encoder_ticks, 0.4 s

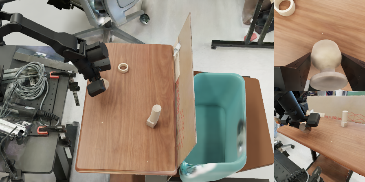R joints 7 105 67 -29 -3 -13, 405 58 40, 37 9 -92, 34 -94 4, 44. Camera 610 -819 1195, -5 59 -80, 100 8 0
2128,3243,2806,1717,2016,1904,44

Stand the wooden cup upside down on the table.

2132,3379,3042,1413,2055,1875,39
